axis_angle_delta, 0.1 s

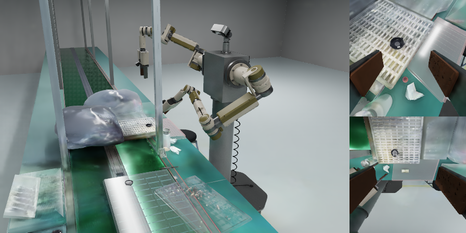R 423 -376 461, -1 0 -100, -1 -100 0, 84. L 343 -233 216, 37 -60 -71, -84 -54 3, 65. Camera 944 1678 924, -32 -88 -34, -94 34 0

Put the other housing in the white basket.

right rotation: 0.00 1.00 0.01 0.1
left position: -2.5 2.7 2.7; rotation: -0.70 0.25 -0.67 0.2; gripper: 6.6
